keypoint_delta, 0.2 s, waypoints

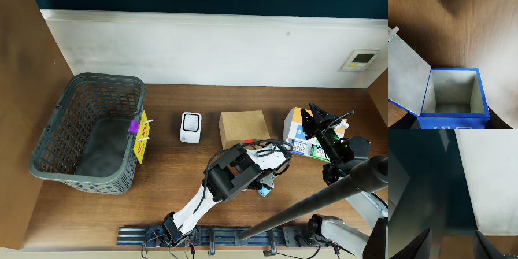R 413 611 478, -39 -18 90, -24 97 9, 38. L 226 893 318, -31 95 -2, -6 -3 -100, 42. Camera 940, 3 84 54, 100 -4 0

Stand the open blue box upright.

R498501500504495500502503501 L504473501511505513511501502
